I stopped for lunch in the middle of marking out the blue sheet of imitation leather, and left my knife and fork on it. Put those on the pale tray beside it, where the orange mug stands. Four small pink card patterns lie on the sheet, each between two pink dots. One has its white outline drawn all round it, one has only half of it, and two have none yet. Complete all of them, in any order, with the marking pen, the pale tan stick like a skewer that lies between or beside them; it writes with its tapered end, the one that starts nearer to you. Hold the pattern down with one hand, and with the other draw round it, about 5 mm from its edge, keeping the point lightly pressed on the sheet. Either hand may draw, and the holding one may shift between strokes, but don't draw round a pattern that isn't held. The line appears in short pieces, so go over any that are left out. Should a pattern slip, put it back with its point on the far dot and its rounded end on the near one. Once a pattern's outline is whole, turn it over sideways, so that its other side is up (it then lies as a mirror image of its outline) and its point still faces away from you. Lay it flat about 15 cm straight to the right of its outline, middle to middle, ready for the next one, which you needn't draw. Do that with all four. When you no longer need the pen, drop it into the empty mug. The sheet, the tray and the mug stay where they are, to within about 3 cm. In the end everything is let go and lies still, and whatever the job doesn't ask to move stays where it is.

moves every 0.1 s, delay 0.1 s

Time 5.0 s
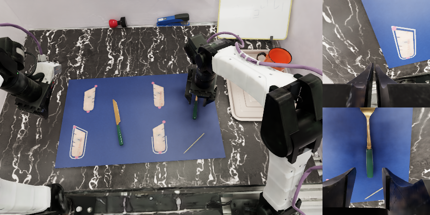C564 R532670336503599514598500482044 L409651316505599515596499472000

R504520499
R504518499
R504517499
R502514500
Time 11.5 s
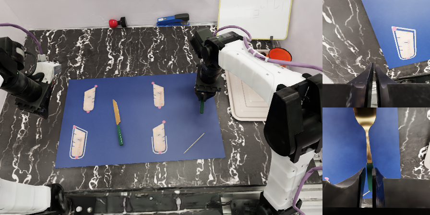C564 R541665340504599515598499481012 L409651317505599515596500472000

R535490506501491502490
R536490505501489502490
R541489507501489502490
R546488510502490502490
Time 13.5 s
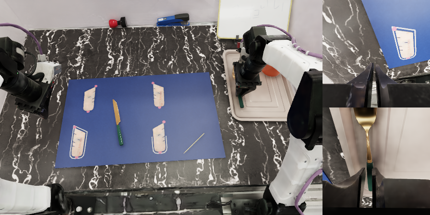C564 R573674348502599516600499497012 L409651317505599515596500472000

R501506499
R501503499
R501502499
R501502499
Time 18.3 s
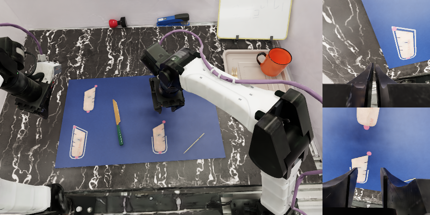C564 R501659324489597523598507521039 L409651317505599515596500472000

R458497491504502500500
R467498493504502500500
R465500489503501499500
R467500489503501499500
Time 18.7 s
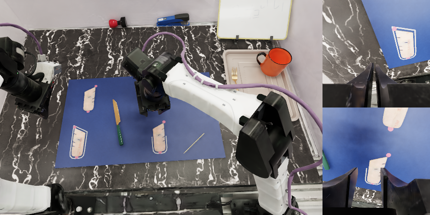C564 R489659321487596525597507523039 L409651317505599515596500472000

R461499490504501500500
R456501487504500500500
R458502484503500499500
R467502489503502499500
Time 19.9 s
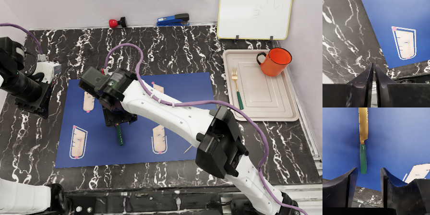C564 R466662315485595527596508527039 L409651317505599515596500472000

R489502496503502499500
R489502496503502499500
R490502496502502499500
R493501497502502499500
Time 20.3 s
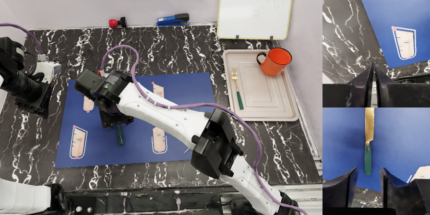C564 R463663314484595527596508527039 L409651317505599515596500472000

R496500497502502499500
R499500497502502498500
R498499498503502499500
R498499498503502499500
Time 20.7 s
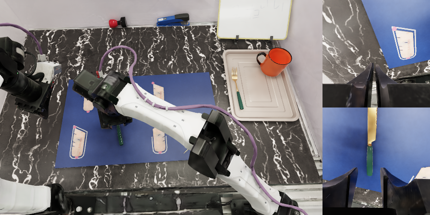C564 R463663314485595527596508527039 L409651317505599515596500472000

R497499498503502499500
R497499498502502499500
R498499499
hold
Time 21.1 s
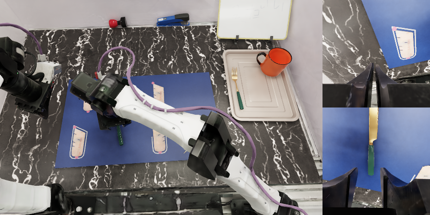C564 R462662313485594529596507527039 L409651317505599515596500472000

R503501502
R503501502
R502501501
hold
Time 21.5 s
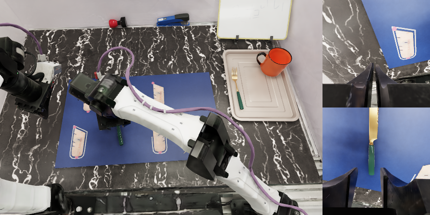C564 R462663313486594530596506526039 L409651317505599515596500472000

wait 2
R500507500505500500500
R499512499511501500500
R499516499516501500500
R490501501522501504500
R500500500500500500500
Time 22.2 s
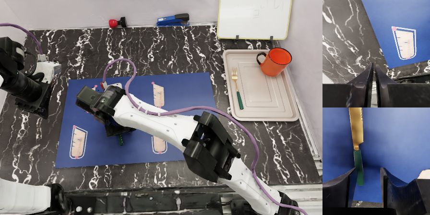C564 R466673311494594534597496526039 L409651317505599515596500472000

R500500500500500500500
R502499502496501499500
R505501500497500499500
R504500498497500499500
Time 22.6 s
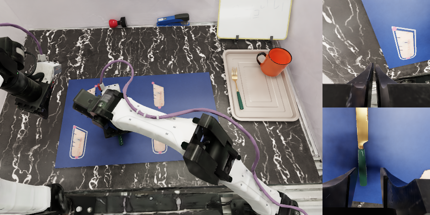C564 R466673312495594535597496525039 L409651317505599515596500472000

R500499498
R500499498
R500499498
hold
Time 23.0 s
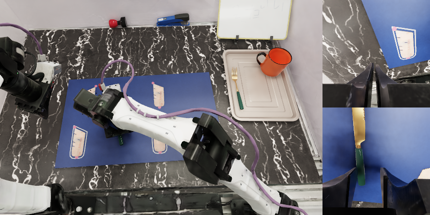C564 R466673311496594534597495525039 L409651317505599515596500472000

hold
hold
hold
hold
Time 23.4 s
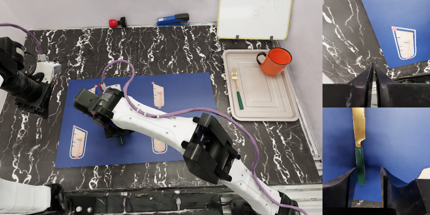C564 R466673311495594532597496525039 L409651317505599515596500472000

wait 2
R496498502502500502500
R493498503504500503500
R490497504506500504505
R488497504507499504505
R489497505508500504506
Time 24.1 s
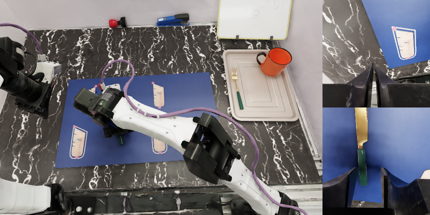C564 R465673312493594534597498525043 L409651317505599515596500472000

R489495506509500504500
R491498504508500503500
R492499502507500503500
R494501500506500503500
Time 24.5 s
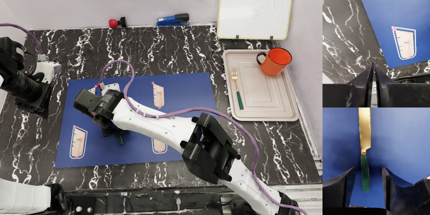C564 R463675313491592537597499525045 L409651317505599515596500472000

R495502500505500502500
R495502500505500502500
R495504500505500502500
R495504500505500502500
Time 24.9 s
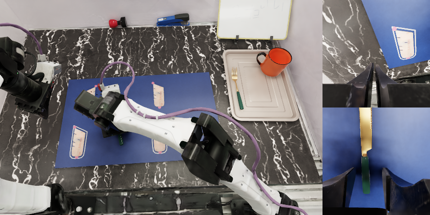C564 R463675313491592538597499525045 L409651317505599515596500472000

R495504500504500501500
R495504500504500501493
R496504500504500501493
R497504499503500500494
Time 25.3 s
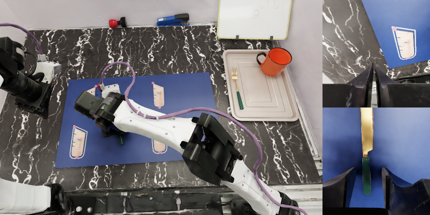C564 R463675314490592539597500525039 L409651317505599515596500472000

R497504498
R497504498
R498504498
R498504498502500500490
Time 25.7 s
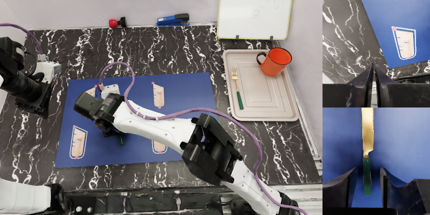C564 R462675314490591541597500525037 L409651317505599515596500472000

R498504498501500500490
R499504499500500500493
R502504499
R502504499
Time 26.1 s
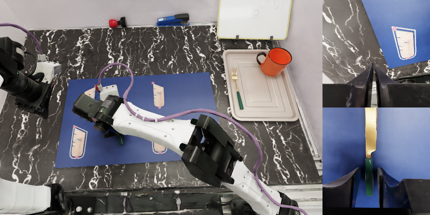C564 R462675314489590542597500526029 L409651317505599515596500472000

R502504499
R502504499499500500483
R502504499499500500483
R502504498499500500487
R501504498
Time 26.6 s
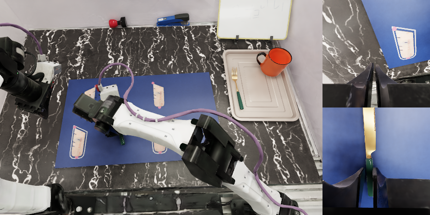C564 R462675314489590543597499525013 L409651317505599515596500472000

R500504497
R500504497
R500504498
R500504497498500500487
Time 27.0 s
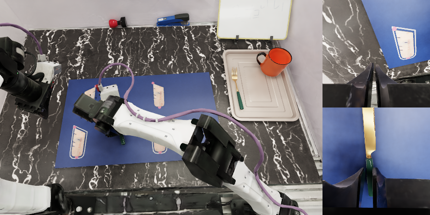C564 R462675314489590543597499525013 L409651317505599515596500472000

R500504498498500500487
R500504497498500500489
R500504497498500500489
R500504497498500500489
R500504497
R500504497
R503492498
R506479498
R509467498
R512455498
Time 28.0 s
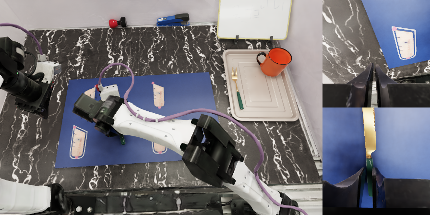C564 R462675314490590543597499525012 L409651317505599515596500472000

R510456498
R505457499
R501461501500500504490
R499463502501500505490
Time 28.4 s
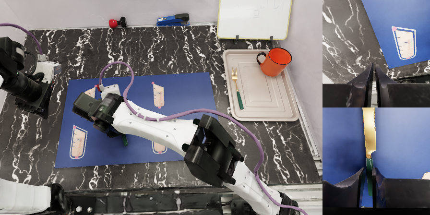C564 R465673312494591540597495526012 L409651317505599515596500472000

R497464503501500505490
R497466503502500506490
R497468503502500505490
R499477503501500504490
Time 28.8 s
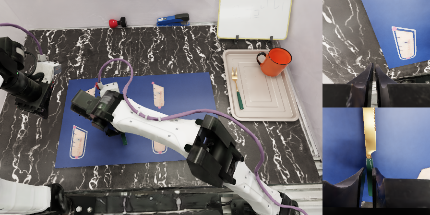C564 R464665312490591541597499526012 L409651317505599515596500472000

R500488503
R501502502
R502510499
R501510498
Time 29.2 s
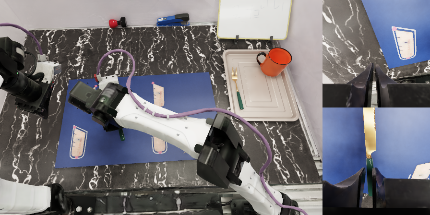C564 R464661313488590542597501525012 L409651317505599515596500472000

R500510498
R500509498
R500509499
R500509499
R500509499
R500509499
R501509500
R501508500
R501506500
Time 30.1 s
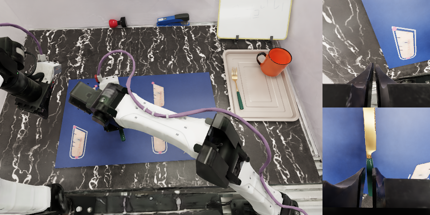C564 R465663313490591541597500525012 L409651317505599515596500472000

R499502500
hold
R499498501
R499498501
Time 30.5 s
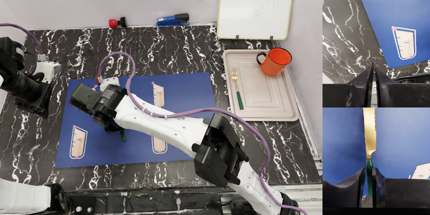C564 R465664313490591541597500525012 L409651317505599515596500472000

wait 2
R511497504
R523495507
R534492510501501500490
R538476514502502503490
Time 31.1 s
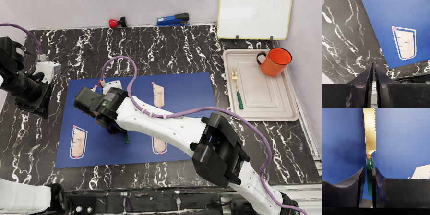C564 R471671312496593537596494525012 L409651317505599515596500472000

R535462520505502508490
R534461520505502509490
R534469517505502508490
R536477516503502506490
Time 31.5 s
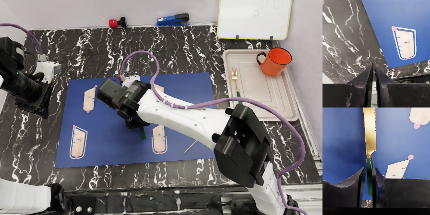C564 R486665318495592539598496521012 L409651317505599515596500472000

R538483514503501505490
R540483515503501505490
R527481512503500505490
R526479513504500506490
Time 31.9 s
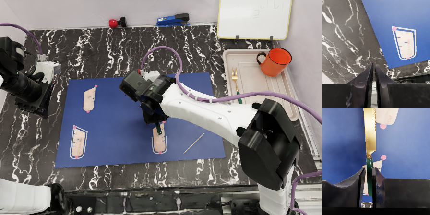C564 R499665322497592539598496517012 L409651317505599515596500472000

R527480513504500506490
R537484512503501504490
R528484510503501504490
R529483513504501504490
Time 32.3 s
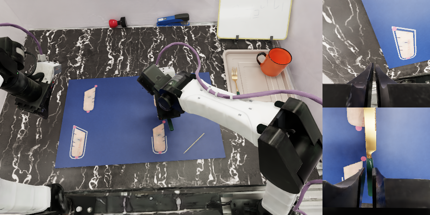C564 R508665324497592539599497515012 L409651317505599515596500472000

R530484512504500504490
R537486512503500504490
R528484510503500504490
R530484513504501504490
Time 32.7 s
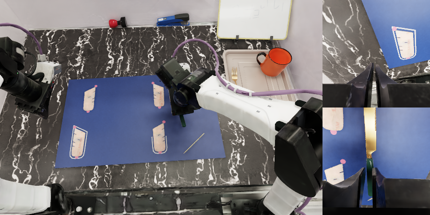C564 R519665328498592539599497512012 L409651317505599515596500472000

R530485512504500504490
R537487511503500503490
R528486509503500503490
R531486512504500503490
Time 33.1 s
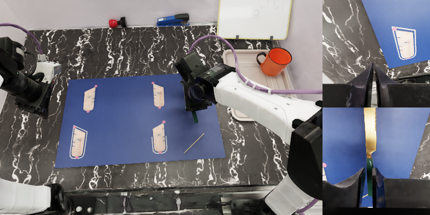C564 R531664331499592539600498509012 L409651317505599515596500472000

R530487512504499503490
R536488512503499503490
R529487510504500503490
R531487511504500503490
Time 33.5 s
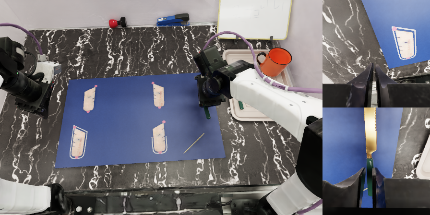C564 R542664334499592539600498506012 L409651317505599515596500472000

R530487510504499503490
R535487512504499503490
R528488511504499503490
R531488511504500502490
